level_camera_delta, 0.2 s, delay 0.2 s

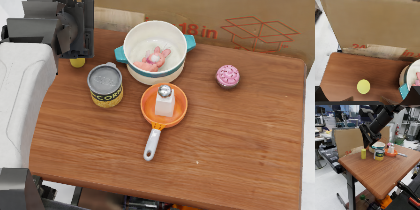R -159 707 487, 2 74 67, 100 0 -4, 50. Camera 798, 0 89 46, 100 0 0

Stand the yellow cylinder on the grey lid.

R496517513502500500499
